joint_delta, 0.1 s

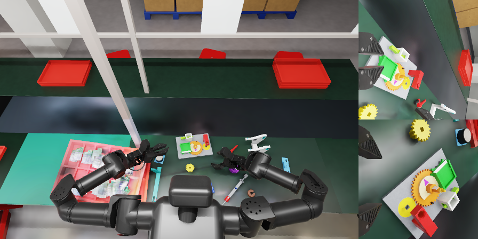R joints -69 -81 98 -126 -58 26 8, 396 -184 64, 34 52 -78, 87 -49 5, 79. L joints -14 84 -35 -132 67 17 -3, 421 137 174, 55 -65 -53, -77 -64 0, 19. Camera -89 12 1319, 53 3 -85, 3 -100 -2

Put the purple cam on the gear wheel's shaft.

R492475502520555484587501 L500500500500500500500501
